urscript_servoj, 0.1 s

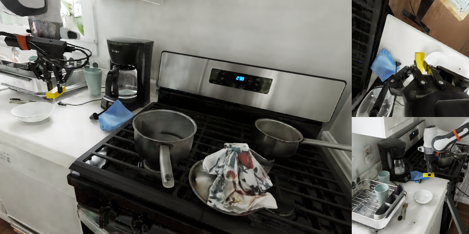R joints 13 -4 -2 -129 2 124 -22, 489 104 153, -5 3 -100, -55 83 5, 28. Camera 134 -545 408, 80 38 -46, 47 -87 11
servoj([0.2229, -0.0750, -0.0292, -2.2584, 0.0276, 2.1613, -0.3886])
rq_move(174)

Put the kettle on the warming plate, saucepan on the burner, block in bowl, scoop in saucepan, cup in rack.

servoj([0.2610, -0.0814, 0.0164, -2.3233, 0.0133, 2.2543, -0.3001])
rq_move(255)
